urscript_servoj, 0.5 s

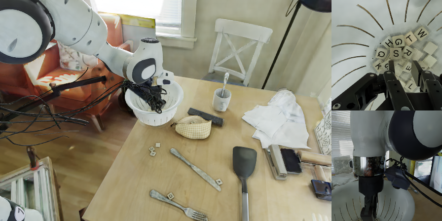R joints 23 37 -1 -104 0 140 11, 597 245 66, 0 -1 -100, -22 98 -1, 30. Camera 328 -348 688, 35 63 -70, 87 -50 -2
servoj([0.4095, 0.6402, -0.0233, -1.8205, 0.0039, 2.4427, 0.1877])
rq_move(167)

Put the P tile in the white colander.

servoj([0.3991, 0.6024, -0.0176, -1.8387, 0.0024, 2.4245, 0.1804])
rq_move(169)
